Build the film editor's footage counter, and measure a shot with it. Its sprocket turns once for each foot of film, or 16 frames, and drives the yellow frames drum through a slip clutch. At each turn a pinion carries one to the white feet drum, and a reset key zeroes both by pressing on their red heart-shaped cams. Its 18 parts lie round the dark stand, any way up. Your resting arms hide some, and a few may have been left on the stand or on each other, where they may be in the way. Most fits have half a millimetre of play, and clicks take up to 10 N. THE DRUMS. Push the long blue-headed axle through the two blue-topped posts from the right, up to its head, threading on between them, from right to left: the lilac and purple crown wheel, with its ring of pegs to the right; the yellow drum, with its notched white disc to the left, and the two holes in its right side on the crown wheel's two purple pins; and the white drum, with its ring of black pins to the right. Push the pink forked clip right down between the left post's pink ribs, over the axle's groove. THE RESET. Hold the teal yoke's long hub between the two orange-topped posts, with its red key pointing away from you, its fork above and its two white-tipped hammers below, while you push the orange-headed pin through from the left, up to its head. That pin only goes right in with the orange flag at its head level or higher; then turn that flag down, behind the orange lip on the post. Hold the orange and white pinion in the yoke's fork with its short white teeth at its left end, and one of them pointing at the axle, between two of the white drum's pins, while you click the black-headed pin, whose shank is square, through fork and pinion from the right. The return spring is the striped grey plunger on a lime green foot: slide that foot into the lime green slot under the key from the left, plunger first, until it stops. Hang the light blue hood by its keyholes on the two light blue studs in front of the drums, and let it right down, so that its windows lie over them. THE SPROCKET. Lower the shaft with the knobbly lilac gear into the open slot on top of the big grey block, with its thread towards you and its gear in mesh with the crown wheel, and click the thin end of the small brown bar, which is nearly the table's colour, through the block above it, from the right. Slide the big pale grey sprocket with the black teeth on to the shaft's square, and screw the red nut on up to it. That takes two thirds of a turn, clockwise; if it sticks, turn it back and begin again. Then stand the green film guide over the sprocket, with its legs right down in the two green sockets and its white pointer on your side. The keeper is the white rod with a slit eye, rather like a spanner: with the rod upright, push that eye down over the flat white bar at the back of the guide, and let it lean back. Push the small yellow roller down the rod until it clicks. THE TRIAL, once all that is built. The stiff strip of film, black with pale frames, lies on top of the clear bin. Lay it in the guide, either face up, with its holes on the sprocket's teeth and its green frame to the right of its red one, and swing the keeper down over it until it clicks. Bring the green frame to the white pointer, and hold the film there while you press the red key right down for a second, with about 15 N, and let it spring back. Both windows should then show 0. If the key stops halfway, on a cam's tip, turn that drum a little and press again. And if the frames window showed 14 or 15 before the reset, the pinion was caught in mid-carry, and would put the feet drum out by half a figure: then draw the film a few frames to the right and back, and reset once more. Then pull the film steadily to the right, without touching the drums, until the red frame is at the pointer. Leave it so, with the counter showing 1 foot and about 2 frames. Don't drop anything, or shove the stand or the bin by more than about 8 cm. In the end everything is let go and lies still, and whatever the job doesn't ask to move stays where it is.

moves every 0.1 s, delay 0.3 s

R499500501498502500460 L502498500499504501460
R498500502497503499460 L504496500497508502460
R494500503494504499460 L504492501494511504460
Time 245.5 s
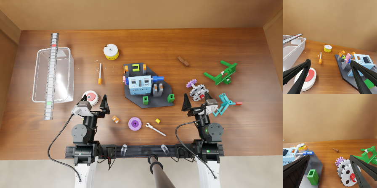C573 R565676307489501599598516511098 L446681309506508599597478495099

R492495504493505498472 L505482501494515505473
R487488504492506498483 L503470501494518507485
R486482505492507498500 L502467501494520508500
R483482506490507498500 L502465501493522508500
R481484507489508499500 L502463502494522509500
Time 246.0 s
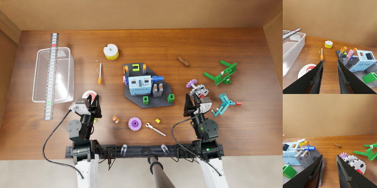C573 R559680308486513598598515512032 L443684309510521597597478494033

R477483508488507499500 L500459503496523510500
R475483508488507500500 L496458505497522512500
R472481509488507501500 L493457507499521513500
R469480509488506502500 L491457508500520514500
R465479510487506502500 L489459509502518514500
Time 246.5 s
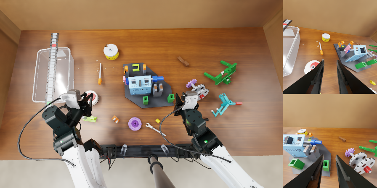C573 R547681310487536592599508511031 L439678309527543586595475482032

R462480510486505502500 L487462511503516513500
R458479511486505503500 L488466511506513512500
R456479511486505503500 L488469512507510511500
R453481511485504504500 L493476508507506508500
R451482510485503504500 L496482506506504505500
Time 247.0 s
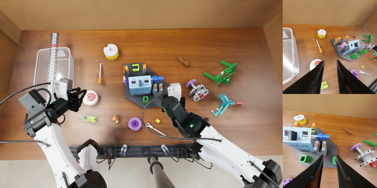C573 R531681312495564576600499508031 L434668311540557572591478466032

R451483509486503504500 L499486503505503503500
R455484508488502505500 L499486503505502502500
R463486507491502505500 L499486503505502502500
R469487507493502505500 L499486503504501502500
R473488506495501505500 L500489502504501501500
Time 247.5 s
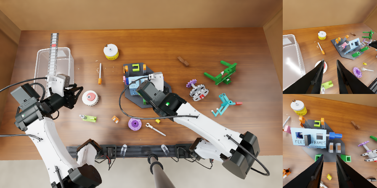C573 R517678316501580560600495506031 L433665313541557571591483461032

R475489505496501504500 L500494501
R479490504497501503500 L500497500
R483491503499501503500 L500498500
R486491504500501504500
R486491504500501503500
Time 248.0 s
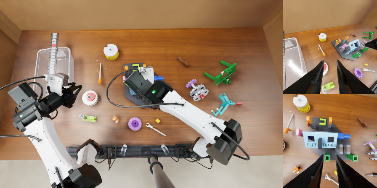C573 R507676319501587550600496506031 L433662314541555573590486460032

R485490505500501503500
R485491505500501503500
R486491504500501503500
R489491503
R491492502
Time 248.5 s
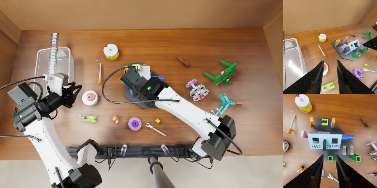C573 R504676320500588548600497506031 L433662314541555573590486459032

R492493501
R492493501
R493493502
R494494501
R497497501
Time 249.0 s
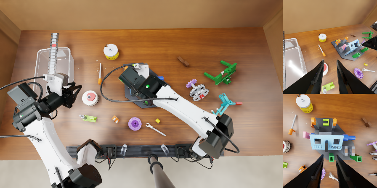C573 R503675320499588547600498505031 L433662314541555573590486459032

R498499500
hold
hold
hold
hold
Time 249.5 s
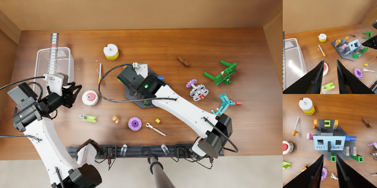C573 R501674321498588548600500505031 L433662314541555573590486459032

R498507508501500501500
R496514515502500502500
R497517516
R504523511
R508526508498499497500
R508525507498499497500
R508523505497499497500
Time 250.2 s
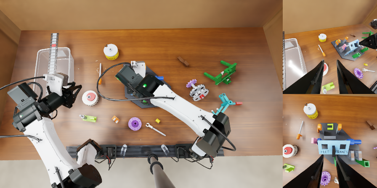C573 R498675324494586551600504504031 L433662314541555573590486459032

R508520504497499497500
R508519504497499497500
R509519503498499496500
R509520503498500496500
R510520503497500496500
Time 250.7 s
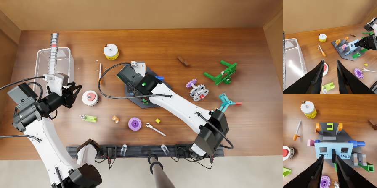C573 R498680327495586551600504504031 L433662314541555573590486459032

R510519503497500496500
R510519503497500496500
R509518502497500497500
R508513501498499498500
R506508500
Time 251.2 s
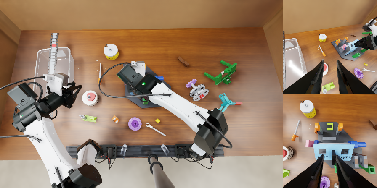C573 R498681327495586550600503504031 L433662314541555573590486459032

R503504500
hold
hold
hold
R501499500500500500470
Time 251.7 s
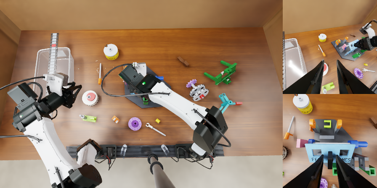C573 R500685328497588548600501505031 L433662314541555573590486459032

R501499500501501500470
R500499500501501500491
R500499500501501500491
R501499500501501500491
hold
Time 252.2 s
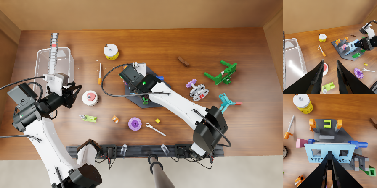C573 R500686328497588548600500505010 L433662314541555573590486459032

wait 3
R500495498
R500492497502500500491
R501491497
R501490497502500501491
R501489496
R501488496
R501487496
R500486495
R500487494
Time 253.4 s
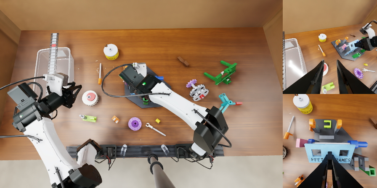C573 R500686328497587549600500505010 L433662314541555573590486459032

R500488493
R501488491
R501488489
R501488488
R501488486
R500488488
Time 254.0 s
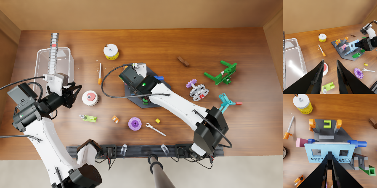C573 R500685327498587550600500505010 L433662314541555573590486459032

R500488489
R500488489
R500488489
R500488489
R500488489
R500488489
R500488489
R500488489
R500488489
R500488489
R500488489
R500488489
R501488492499499502491
R502488495498499501491
R502488496
R501488499498500501491
R500487501
R499487503
R499487502
R499487502
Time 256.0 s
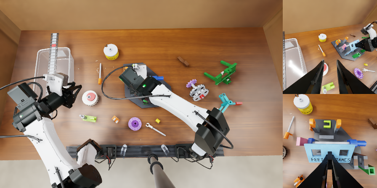C573 R500685326498586550600500505010 L433662314541555573590486459032

R499490502
R499490502
R499490502
R499490502
R499493502
R498496502
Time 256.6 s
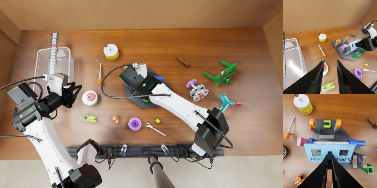C573 R501684327498587549600500505010 L433662314541555573590487459032

R497497501
R498498500
R498499500
R498500500
hold
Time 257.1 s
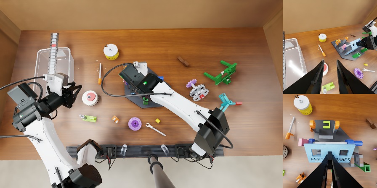C573 R501682327498587548600500504010 L433662314541555573590487459032

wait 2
R498501501499500500491
R497502501
R497502500
R499502500
R499502499
